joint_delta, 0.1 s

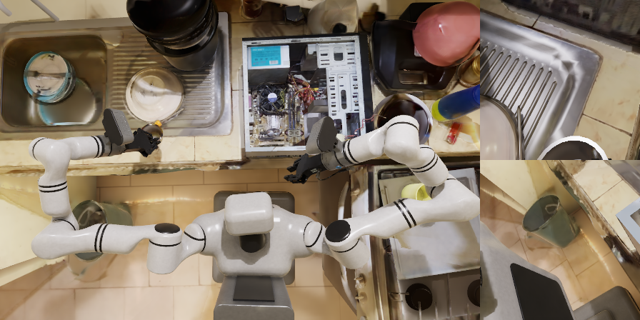R joints 45 39 -89 -102 -35 -93 180, 174 -109 217, -21 59 -78, 80 -35 -48, 27. L joints -15 -37 81 84 56 96 -125, 289 306 141, 18 -46 -87, -92 -40 3, 7. Camera 151 -2 1083, 8 4 -100, -2 -100 -4

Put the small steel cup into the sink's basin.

R263474625507506426405501 L522492526454565442467493
